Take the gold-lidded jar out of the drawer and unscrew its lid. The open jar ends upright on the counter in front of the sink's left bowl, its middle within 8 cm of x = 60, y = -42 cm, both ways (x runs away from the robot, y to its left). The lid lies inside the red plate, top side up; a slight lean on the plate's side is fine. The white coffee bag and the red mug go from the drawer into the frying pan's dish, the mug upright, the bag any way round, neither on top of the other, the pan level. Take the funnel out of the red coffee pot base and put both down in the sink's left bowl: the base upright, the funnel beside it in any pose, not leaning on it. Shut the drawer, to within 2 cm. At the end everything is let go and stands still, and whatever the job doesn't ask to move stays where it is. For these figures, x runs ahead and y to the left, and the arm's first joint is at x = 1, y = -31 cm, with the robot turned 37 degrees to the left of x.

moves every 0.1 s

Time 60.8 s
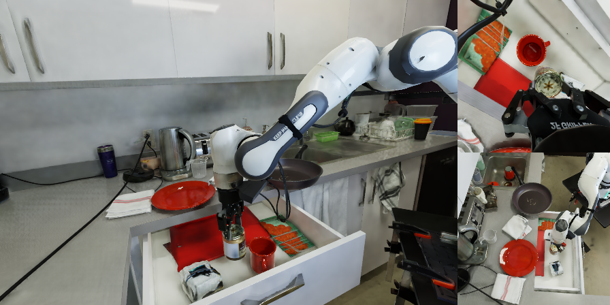C514 R496598393503600499454500411070e602481377

R506401522502510503490
R514406530502515502490
R519412535501519502490
R525418541501522502490
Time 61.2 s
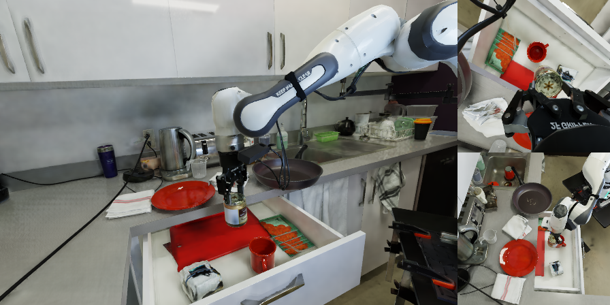C514 R500573401503600498441500419070e610470377

R529422544502524502490
R536428546502526502490
R541433546502527503490
R549440546502527503490
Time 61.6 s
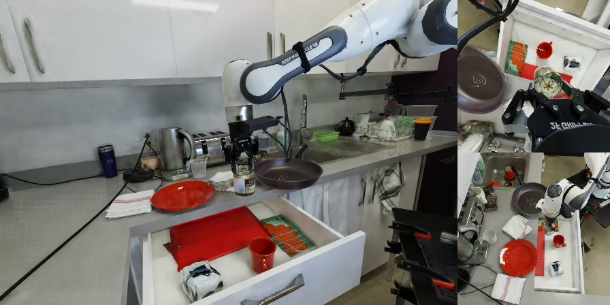C514 R510554416503600498422501437070e619463377

R556446545502528503490
R563453544502528502490
R566458543502528502490
R569464541502528503490
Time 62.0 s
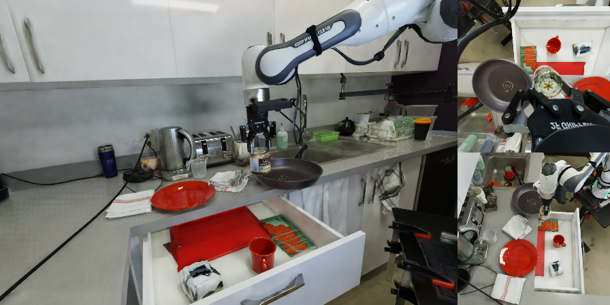C514 R527543431504600498408503462070e630456377

R570468540502528503490
R572472539502528503490
R572474539502528503490
R572477539502528504490
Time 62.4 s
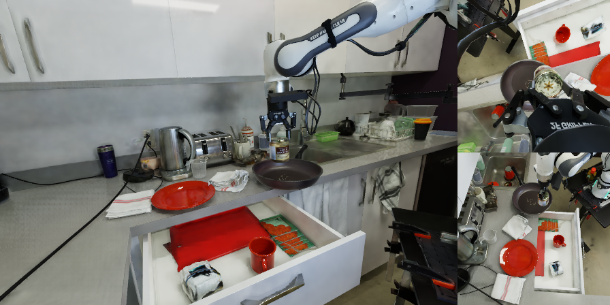C514 R548538446504600498401504490070e641451376

R571479539502528504490
R570483539503529504490
R569486540503529503490
R568490541503530503490
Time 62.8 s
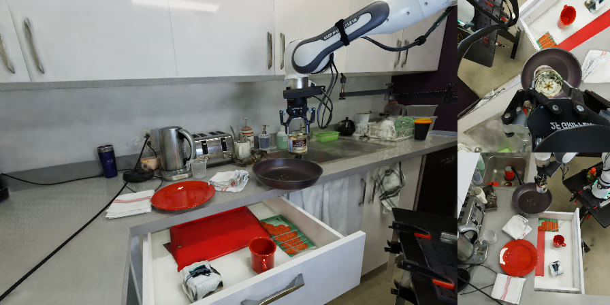C514 R568536457504600497401504516070e649448374

R567493542504530503490
R566498544504531503490
R564502546505531503490
R560510548506533503490
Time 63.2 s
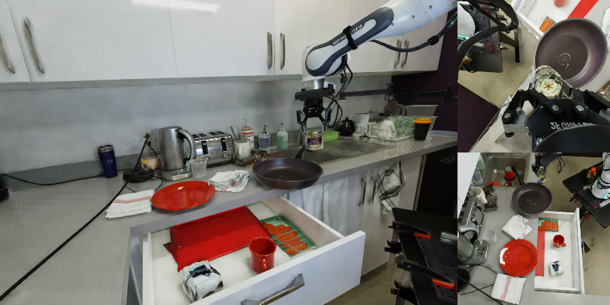C514 R592538471504600494414506550070e654447376

R557517549506534503490
R552526550506534503490
R548533551506535503490
R543540552506535502490
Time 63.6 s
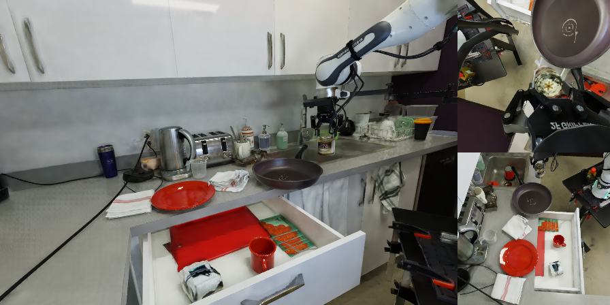C514 R611548484502600495436505577070e655449380

R540545553506536501490
R534545550506533501490
R529544548506531501490
R519534539506523501490
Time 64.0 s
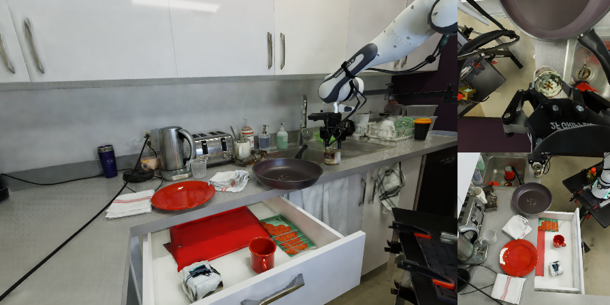C514 R623565494501600494466506594070e651453389

R512523533506516501490
R503514525506509501490
R499509520506505501490
R498505516506502501490
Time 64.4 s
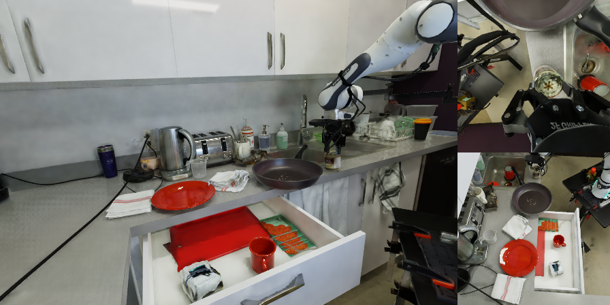C514 R625571497500600495475505597070e648455394

R499505514505501501490
R499504513505501500490
R499504513505501500490
R499504513505501500490
R499504513504500500490
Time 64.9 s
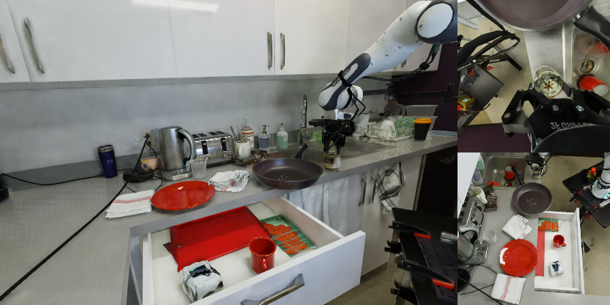C514 R625571497500600495476504597070e648455394

R499504512504500500490
R499504512504500500490
R499504512504500500490e497503504
R499504512504498500490e497503503
R499504512504494500490e497503503
R499504512504490500490e497502503
R500504512504485500490e497502503
R500504512504481501490e497502503
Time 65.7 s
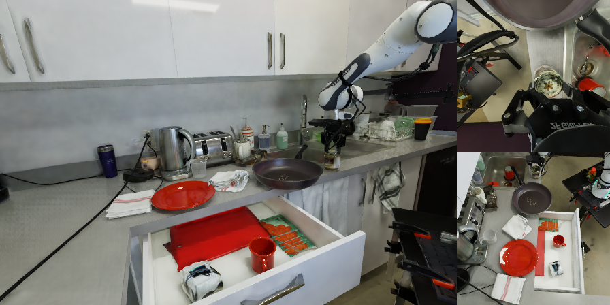C514 R625571498500600495469504595070e648455394

R500504511504477501490e498502503
R500504511504474501490e498502502
R500505510504472501490e498502502
R500505510504470501490e498501502
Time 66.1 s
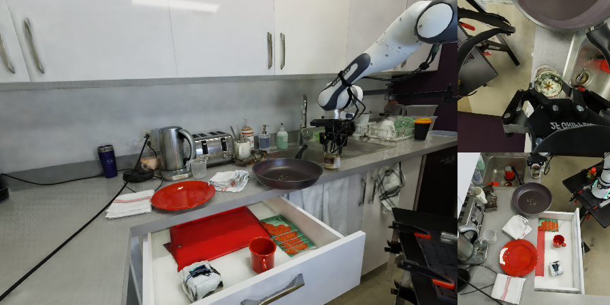C514 R625571498500600495447504585070e648455394

R500505509505467501490e498501501
R500505509504465501490e499501501
R500505508504463501490e499501501
R500505508504462501490e499500500
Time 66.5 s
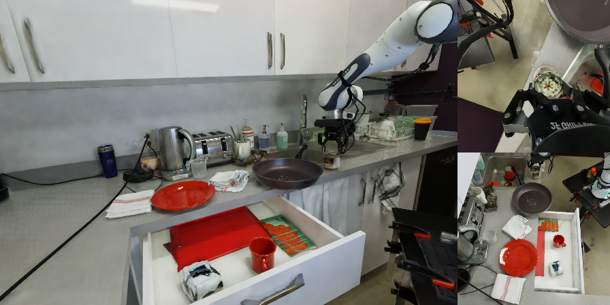C514 R625571498500600496423503563070e648455394

R500505507504461501490e499500500
R501505507504460501490e499500500
R501504506504460501490e500500499
R501504506504460501490e500500499
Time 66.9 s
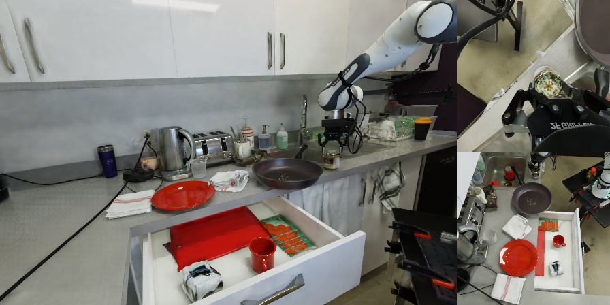C514 R625571498500600496405501530070e648455394

R501504505505460501490e500499499
R501505505505460501490e500499498
R501505504504460501490e500499498
R501505503504461501490e501499498
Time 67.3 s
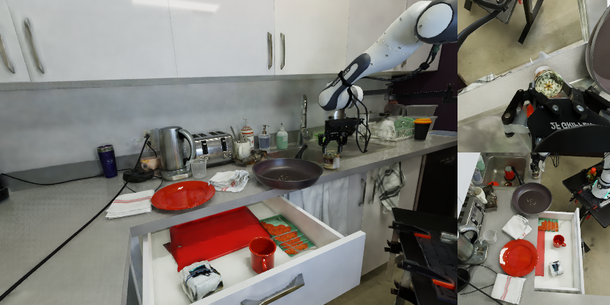C514 R625571498500600496400500492070e648455394

R501505503504462500490e501499498
R501505502504463500490e501498497
R501505502504465500490e501498497
R501506501504466500490e501498497
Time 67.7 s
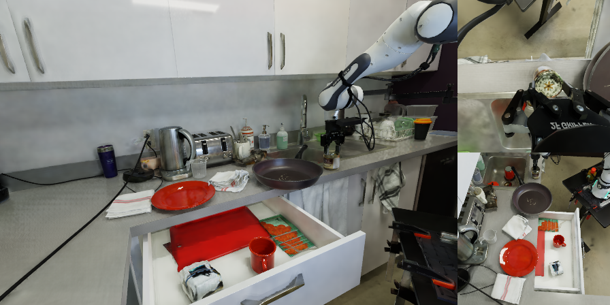C514 R625571498500600496407499463070e648455394

R501506501504469500490e501498497
R501506501504471500490e501498497
R502506500504474500490e501498496
R502506500504477500490e501498496
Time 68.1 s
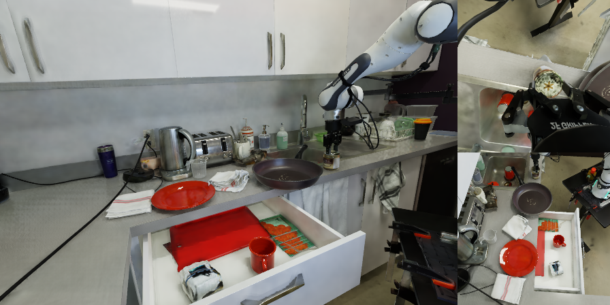C514 R624571498500600496422498438070e648455394

R502506500504480500490e501498496
R502506500504484500490e501498497
R502506501504488500490e501498497
R502506501504491500490e501498497
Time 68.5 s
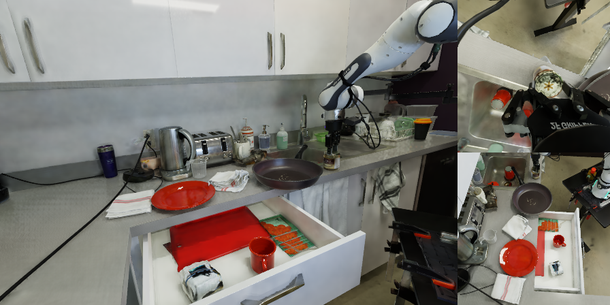C514 R625571497500600496430497429070e648455393

R501506501504494499490
R501506501504495499490
R501506502504495499490
R501506502504495499490
R501506502504495499490
R501506502504496499490
R501506502504496499490
R501506502504496499490
R501500501504496499490
R501493501504496499490
R500485501504496499490
R500476501504496499490
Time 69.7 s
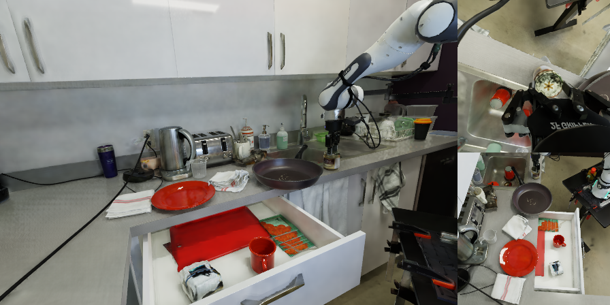C514 R624571497500600496431497428070e649455393

R501466501504496499490
R502457501504496499490
R502462503504497499490
R503471504504498499490
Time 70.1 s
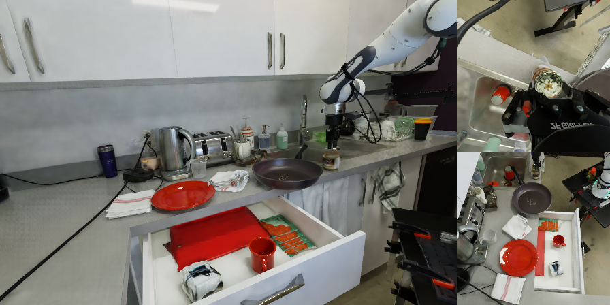C514 R624564496499600496432497427070e651453390

R504482505504498499490
R504488506504498498490
R504491506504498498490
R504491506504498498490
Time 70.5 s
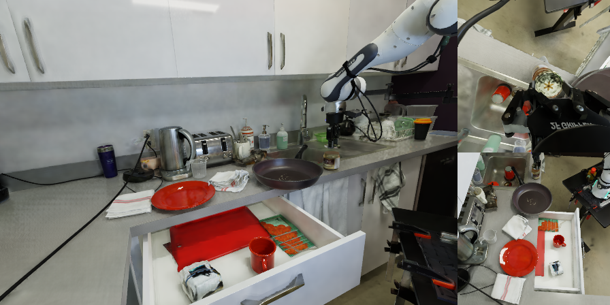C514 R624562496500600497433497426070e651452389

R503491506504499499490
R501492505503499499490
R500495504
R499498503
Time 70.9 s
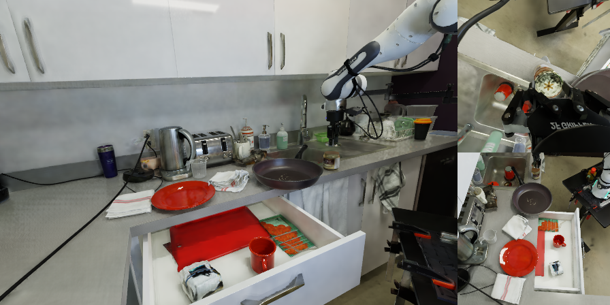C514 R625559497501600499434500425070e652452388

R499501503
R500502502
R500502501
R500503501
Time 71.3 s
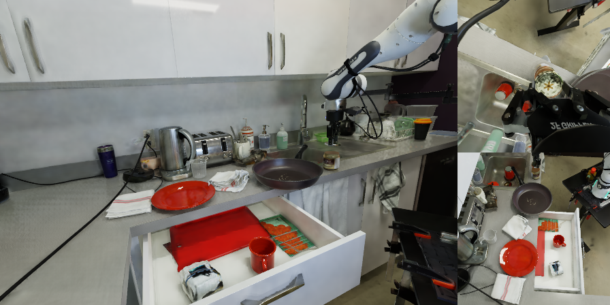C514 R625559497501600500434500425070e652452388

R500503501
R500503500
R500503500
R500502500
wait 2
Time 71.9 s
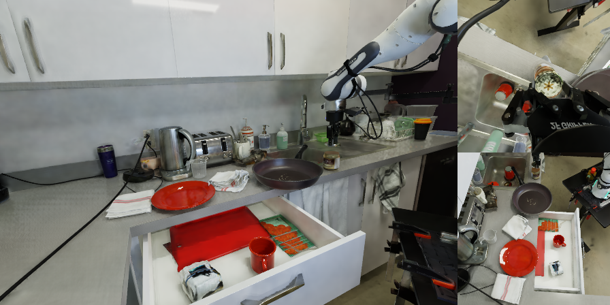C514 R625560498501600499434500425070e652452388

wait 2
R483494495502499501490
R466488489503498502490
R444482481503497504490
R430476474504496505490
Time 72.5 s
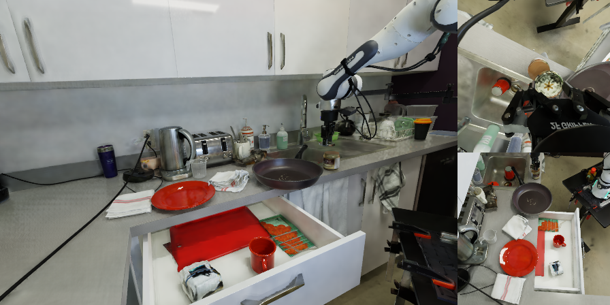C514 R617559496500600502435501424070e651452387

R424474470504495505490
R424474469505495505490
R426478469505495506490
R427482470504496506490
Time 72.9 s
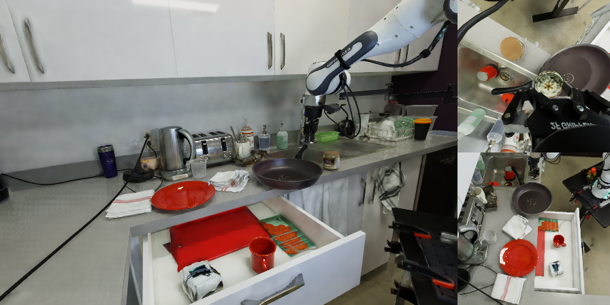C514 R589551487494600507439502421070e649450382

R427487470504496506490
R426491471504496506490
R424495472504495506490
R423499474503495506490
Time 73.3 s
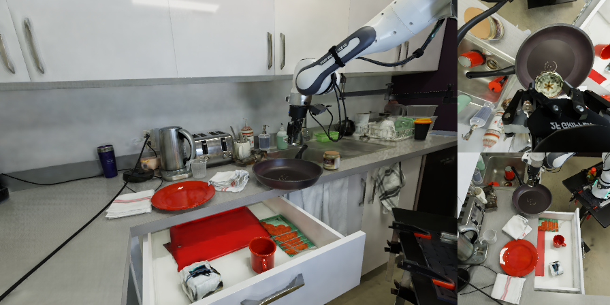C514 R565549477487598512443502418070e645450380

R422504477503495506490
R420508480503496506490
R418511481502496506490
R417513481502496506490
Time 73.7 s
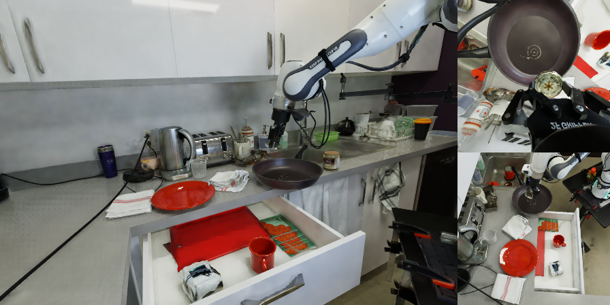C514 R542550468481597515448503415070e638453380

R416514481502496506490
R416515481502496507490
R415516482502496507490
R415517482502496507490
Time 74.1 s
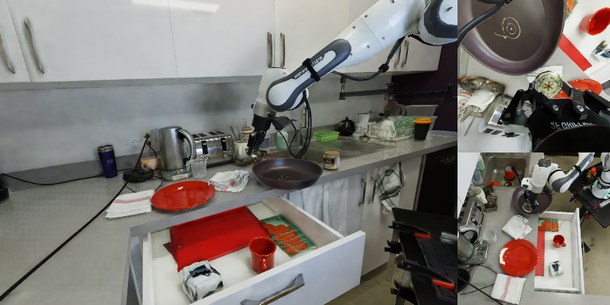C514 R517554459473595518452503412070e627459381

R415518483501496507490
R415519483501495507490
R415520483502495507490
R414520483502496507490
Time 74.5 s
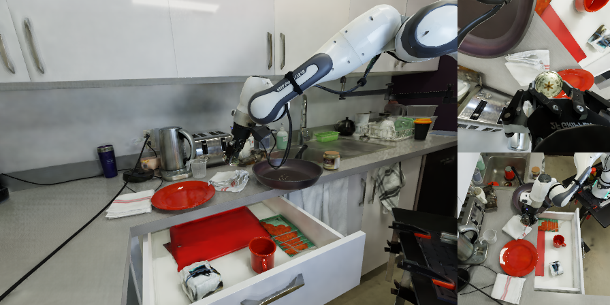C514 R493559451465592518457502410070e615468383

R413521483502496507490
R413521484502496506490
R413521485502496506490
R414521487502496506490
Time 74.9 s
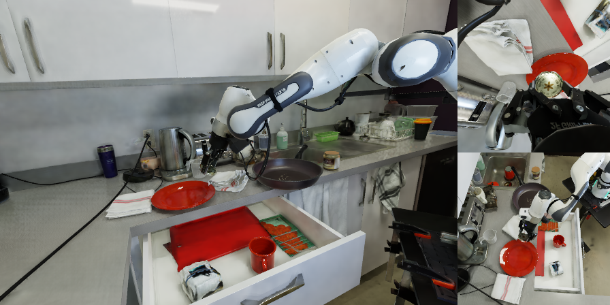C514 R469564442457589519462501408070e603483383

R427520490502496505490
R440518494501497504490
R462513500
R480508505
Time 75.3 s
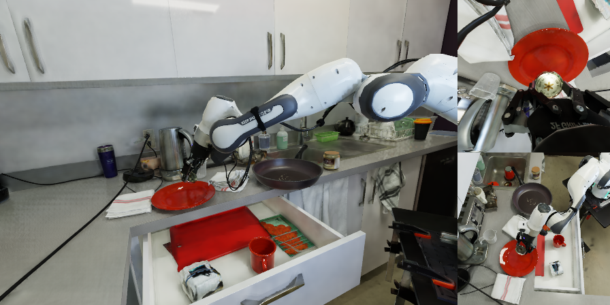C514 R452568438452585519465501406070e594500383

R492504507
R499502507
R503502507498500497490
R505503506498500497490
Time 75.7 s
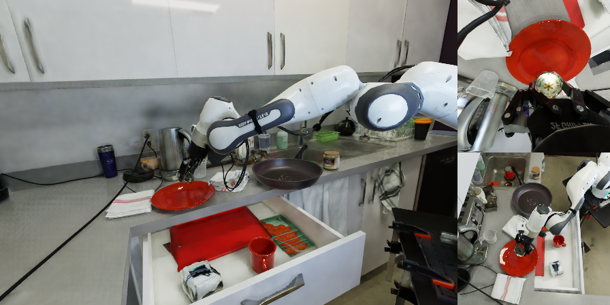C514 R450568439451585519465501406070e592505384

R504504505498500497490
R503504502
R501504499
R500502498
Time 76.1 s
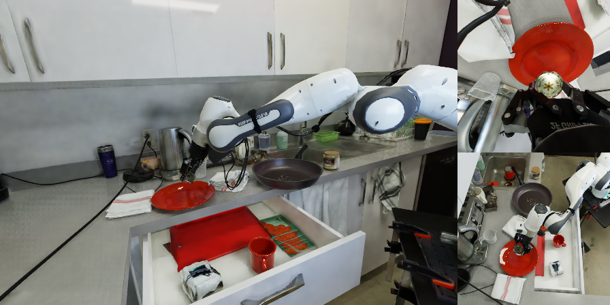C514 R451569440453586518464500407070e592506385

R500501498
hold
hold
hold
R506505494499499496490
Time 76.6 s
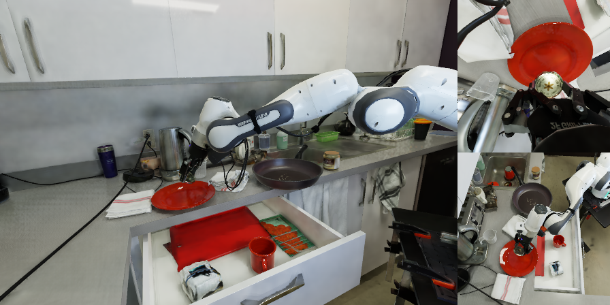C514 R451569439453587518464500407070e592507385

R510511489498499492490
R509519489498499492490
R506523490499499495490
R501528494
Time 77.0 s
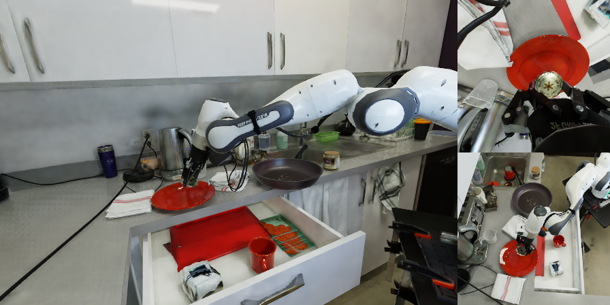C514 R454573437459590515465500406070e592507384

R500532496
R499530498
R498526499
R497521500
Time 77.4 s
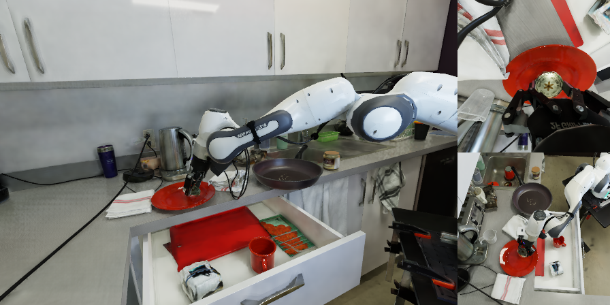C514 R455583436462591514465500406070e591511384

R497518499
R497512499
R497506499
R497502499
